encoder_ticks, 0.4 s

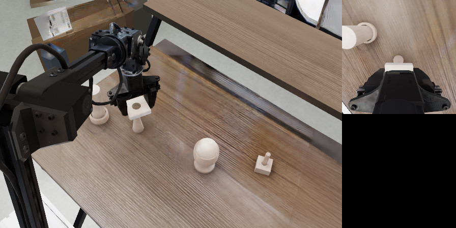R joints 25 15 8 2 66 -41, 309 145 80, -1 0 -100, 90 -44 -1, 44. Camera 23 -176 596, 47 39 -79, 63 -77 0
2331,2217,2143,2073,2795,1581,44

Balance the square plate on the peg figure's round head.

2334,2226,2159,2080,2771,1585,0
